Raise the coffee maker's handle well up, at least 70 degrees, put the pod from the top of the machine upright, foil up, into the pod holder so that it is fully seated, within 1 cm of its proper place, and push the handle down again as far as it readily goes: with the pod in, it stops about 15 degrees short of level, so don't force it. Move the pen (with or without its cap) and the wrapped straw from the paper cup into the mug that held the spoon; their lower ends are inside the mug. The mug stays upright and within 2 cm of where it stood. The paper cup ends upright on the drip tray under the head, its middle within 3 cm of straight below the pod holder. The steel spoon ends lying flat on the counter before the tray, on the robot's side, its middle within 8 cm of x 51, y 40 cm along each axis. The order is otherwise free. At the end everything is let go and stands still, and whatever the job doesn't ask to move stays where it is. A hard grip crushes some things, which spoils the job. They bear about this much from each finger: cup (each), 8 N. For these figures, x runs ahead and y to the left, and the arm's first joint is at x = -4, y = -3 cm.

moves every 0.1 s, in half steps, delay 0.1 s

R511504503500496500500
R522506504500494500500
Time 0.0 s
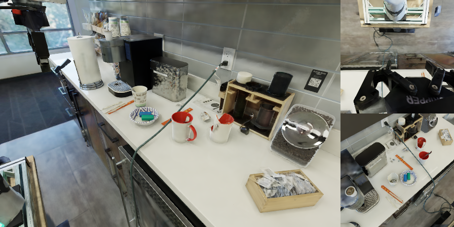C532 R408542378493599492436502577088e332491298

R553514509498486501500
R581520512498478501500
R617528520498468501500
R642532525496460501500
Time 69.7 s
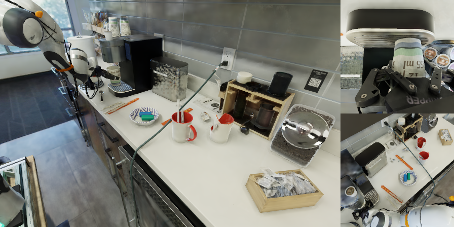C532 R414602527568545558435500576081e379511390

R503498497
hold
R501498497498500501507
R501498497498500501507
R499498498498500501505
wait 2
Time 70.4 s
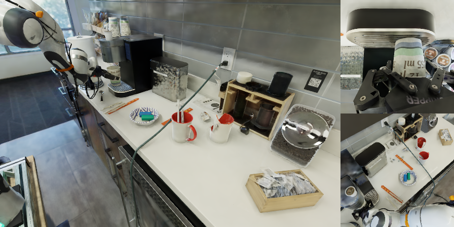C532 R414602527568545558435499576088e379511390

hold
hold
hold
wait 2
R490500488
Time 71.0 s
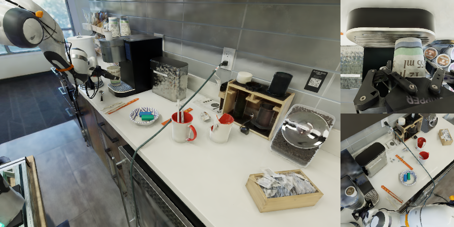C532 R414602527568545558435500576088e379511390

R479500481
R470502472
R465502463
R460500454
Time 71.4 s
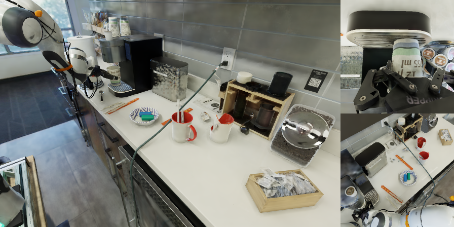C532 R411602527567546558434500575088e378510389

R458494446
R442488430503506497500
R430482417503506497500
R427460408505506494476
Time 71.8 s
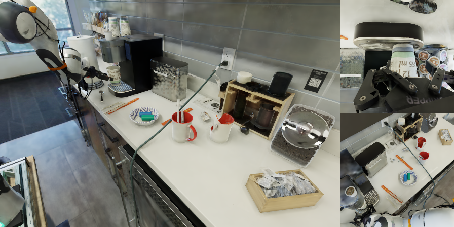C532 R404602522566547559433500574088e376506387

R432438404506504494476
R460394412512500490479
R486360421515498487489
R507334429517496486500
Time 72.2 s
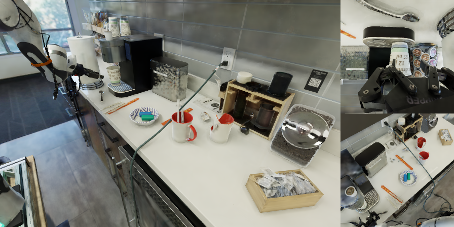C532 R393593513566545561432500573065e371498378

R513322435516494484500
R517322440516490484500
R516326443514488485500
R514330445514486485500
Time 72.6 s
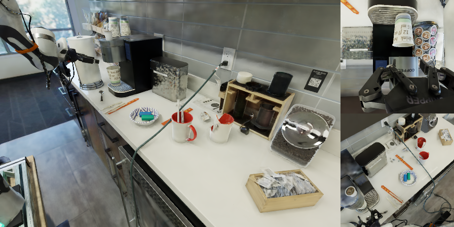C532 R394566508566535566430499571064e368487363

R514332450514486485500
R521342460514486485500
R531352471514486485500
R547394498510486486500
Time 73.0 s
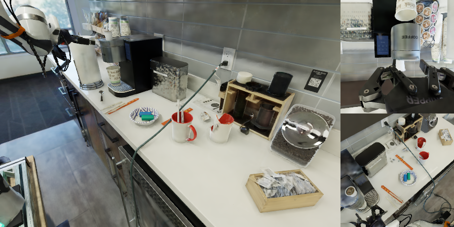C532 R396540503564526572425498567064e366482348

R560434519508488487500
R556470533505490490500
R548488539506492494500
R528498537506494498500
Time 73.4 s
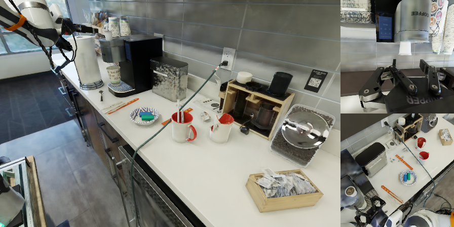C532 R403528503562519576422501563064e366480343

R514502531504496501500
R506504525505496503500
R502502520505496503500
R502502518504496501500
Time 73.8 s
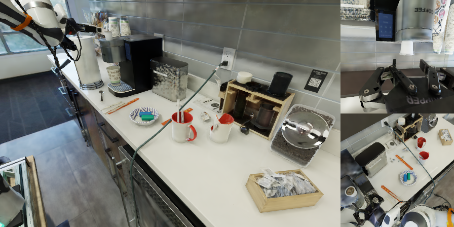C532 R406528505562519577422502562064e367481345

R503502518
R505502515
R504502511
R500500506
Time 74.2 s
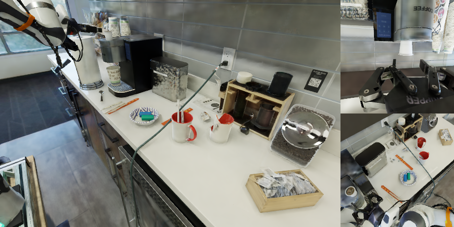C532 R406528506561517578421501561064e368481346

R499500503
hold
hold
hold
